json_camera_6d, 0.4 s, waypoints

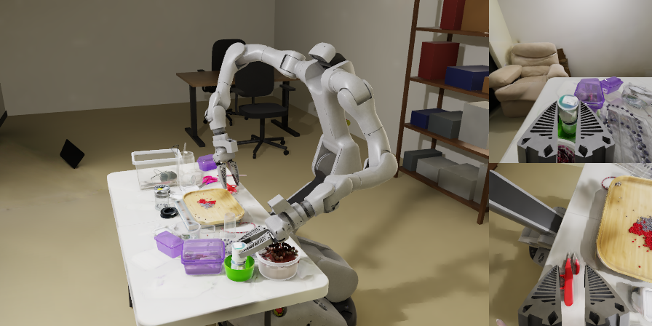R -63 100 2119, 21 97 8, -79 21 -58, 61. L -13 277 1462, -86 49 -15, -34 -32 88, 49. Camera 856, 0 -94 -34
{"right": {"position": [-0.063, 0.100, 2.119], "rotation": [0.579, -0.063, -0.813, -0.787, 0.215, -0.578], "gripper": 0.061}, "left": {"position": [-0.013, 0.277, 1.462], "rotation": [-0.387, -0.809, -0.443, -0.342, -0.320, 0.884], "gripper": 0.049}}

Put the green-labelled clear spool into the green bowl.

{"right": {"position": [-0.063, 0.111, 2.120], "rotation": [0.584, -0.067, -0.809, -0.785, 0.209, -0.584], "gripper": 0.063}, "left": {"position": [-0.014, 0.283, 1.466], "rotation": [-0.386, -0.808, -0.445, -0.338, -0.325, 0.883], "gripper": 0.042}}
